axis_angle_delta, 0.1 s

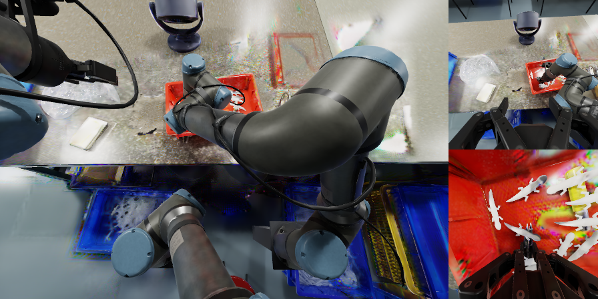R 523 159 24, -5 15 -99, -3 -99 -15, 22. L 381 306 428, 50 -1 -86, -3 -100 -1, 88. Camera 80 6 753, 37 1 -93, 1 -100 0

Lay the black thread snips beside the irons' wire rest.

right position: 0.1 0.3 1.0; rotation: 0.95 0.32 -0.07 10.0; gripper: 0.0
